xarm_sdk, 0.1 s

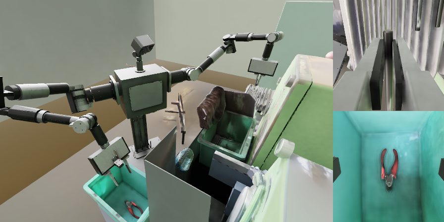R 569 -290 280, 43 21 -88, 43 -90 0, 69. L 425 700 459, 0 1 -100, 89 47 0, 5. Base. Head 24 39. Camera 1040 -319 930, -73 38 -56, 46 89 0
right.set_servo_cartesian([568.9, -289.7, 280.1, -179.9, -28.8, 25.5])
right.set_gripper_position(719)
left.set_servo_cartesian([424.8, 700.4, 458.9, 179.8, -0.3, 117.7])
left.set_gripper_position(50)
base.move(0.0, 0.0, 0.0)
head.move(24.0, 39.0)

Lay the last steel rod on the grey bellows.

right.set_gripper_position(721)
left.set_servo_cartesian([410.0, 739.8, 428.3, 180.2, -0.2, 117.5])
left.set_gripper_position(0)
